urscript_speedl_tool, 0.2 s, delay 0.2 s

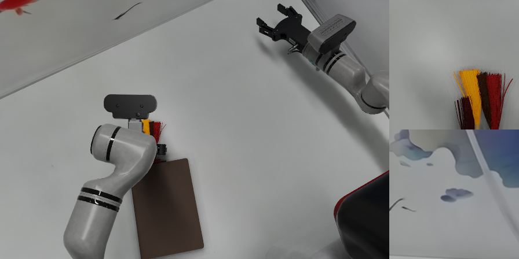R 196 712 505, -56 27 78, 81 -1 59, 64. L -110 784 177, 0 98 21, 100 0 -2, 21. Camera 806, 0 96 28, 100 0 0

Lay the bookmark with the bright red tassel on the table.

speedl(in_tool([0.000, 0.000, 0.000, 0.00, 0.00, 0.00]), a=5) # right
rq_move(0) # right
speedl(in_tool([-0.003, 0.002, 0.017, 0.00, 0.00, 0.00]), a=5) # left
rq_move(185) # left
